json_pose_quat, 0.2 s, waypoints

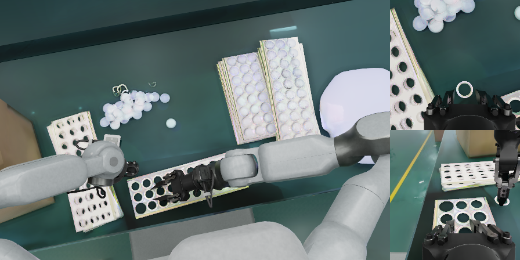R 264 93 11, -2 79 -61, 100 3 1, 31. L 357 164 16, 14 -4 -99, -28 -96 0, 43. Camera 116 -1 1208, 26 -5 -96, -19 -98 0
{"right": {"position": [0.264, 0.093, 0.011], "rotation": [0.315, -0.624, -0.643, -0.311], "gripper": 0.031}, "left": {"position": [0.357, 0.164, 0.016], "rotation": [0.011, 0.987, -0.141, 0.072], "gripper": 0.043}}

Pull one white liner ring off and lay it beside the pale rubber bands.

{"right": {"position": [0.264, 0.091, 0.007], "rotation": [0.312, -0.628, -0.644, -0.306]}, "left": {"position": [0.359, 0.165, 0.014], "rotation": [0.010, 0.987, -0.139, 0.074], "gripper": 0.044}}
